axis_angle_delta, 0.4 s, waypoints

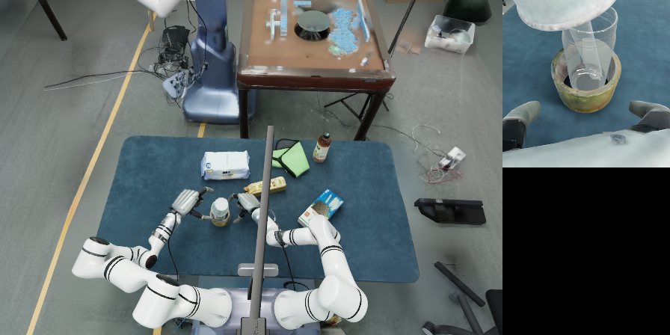R 424 96 47, -20 74 -64, 96 26 1, 96, tips -6 72 143, -9 155 144, -19 82 91, -37 86 78, -52 84 64. L 385 184 199, 12 -74 -66, 98 -1 19, 91, tips -39 69 141, -40 149 157, -7 83 92, 3 93 75, 22 93 73. Camera -99 -2 1331, 51 1 -86, 2 -100 0

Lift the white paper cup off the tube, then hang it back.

right position: 0.0 0.0 0.0; gripper: 9.3; thumb: 0.0 0.0 0.0; index: 0.0 0.0 0.0
left position: 0.3 -3.5 -1.5; gripper: 8.3; thumb: 0.1 0.3 -0.1; index: 0.2 -0.3 0.0
